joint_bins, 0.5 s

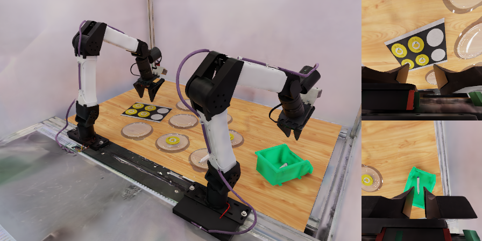R joints -23 73 55 -33 -6 -11, 301 -420 149, 61 -14 -78, -18 -98 4, 28. L joints -4 100 73 -47 0 0, 345 279 88, 27 -2 -96, -7 -100 1, 74. Camera -532 -560 621, 71 51 -49, 59 -81 0

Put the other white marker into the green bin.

174 118 125 100 152 163 104 128 128 128 128 128 128 222
